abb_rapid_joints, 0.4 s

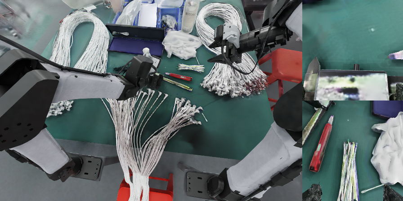R joints -11 124 110 -70 -46 -103, 458 -220 147, 22 69 -69, 96 -2 28, 56. L joints -34 115 59 16 -10 -7, 429 4 20, 71 -28 -65, -37 -93 -1, 80. Camera 86 -56 522, 38 10 -92, 12 -99 -6
T_ROB_R: MoveAbsJ [-10.8,123.5,110.3,-69.7,-46.1,-103.4], vmax, fine, tool0;
T_ROB_R: g_MoveTo 55.6;
T_ROB_L: MoveAbsJ [-33.7,115.4,58.5,15.9,-10.1,-7.2], vmax, fine, tool0;
T_ROB_L: g_MoveTo 79.8;

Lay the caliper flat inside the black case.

T_ROB_R: MoveAbsJ [-10.8,123.5,110.3,-69.8,-46.1,-103.4], vmax, fine, tool0;
T_ROB_R: g_MoveTo 56.2;
T_ROB_L: MoveAbsJ [-33.4,115.9,57.4,17.6,-9.1,-7.3], vmax, fine, tool0;
T_ROB_L: g_MoveTo 79.6;
